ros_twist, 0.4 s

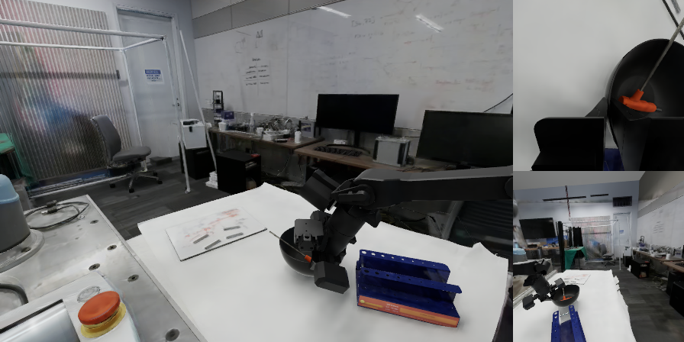R 548 162 88, 40 9 -91, 71 -66 25, 2. Camera 234 530 490, 78 -53 -34, -57 -82 -2

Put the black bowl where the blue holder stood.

twist: {linear: {x: -0.246, y: 0.244, z: -0.020}, angular: {x: 0.01, y: 0.00, z: -0.26}}
gripper: {position: 0.000}
